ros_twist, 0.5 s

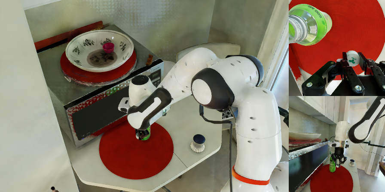R 565 62 142, 1 1 -100, -100 9 -1, 30. Camera -172 501 1237, 60 -38 -70, -53 -85 0

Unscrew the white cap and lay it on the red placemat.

twist: {linear: {x: -0.036, y: 0.016, z: -0.109}, angular: {x: 0.00, y: 0.02, z: -0.52}}
gripper: {position: 0.000}
